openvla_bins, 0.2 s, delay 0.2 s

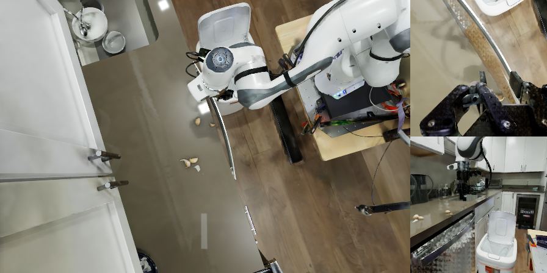R 28 -150 1088, -3 13 99, 97 23 0, 41. Camera 1149, 0 -12 -99

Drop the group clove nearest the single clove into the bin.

122 139 128 128 128 128 119
